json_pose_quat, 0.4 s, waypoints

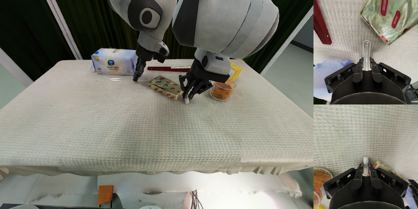R 428 -138 24, 0 19 -98, 0 98 19, 13. L 552 99 26, -4 42 -91, -99 -12 -1, 19. Camera 76 -23 337, 68 3 -73, 5 -100 0
{"right": {"position": [0.428, -0.138, 0.024], "rotation": [0.000, 0.002, 0.995, 0.097], "gripper": 0.013}, "left": {"position": [0.552, 0.099, 0.026], "rotation": [0.144, -0.731, 0.648, 0.158], "gripper": 0.019}}

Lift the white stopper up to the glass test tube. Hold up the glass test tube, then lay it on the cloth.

{"right": {"position": [0.426, -0.147, 0.080], "rotation": [-0.016, -0.174, 0.981, 0.088], "gripper": 0.000}, "left": {"position": [0.546, 0.100, 0.118], "rotation": [0.126, -0.800, 0.560, 0.177], "gripper": 0.000}}
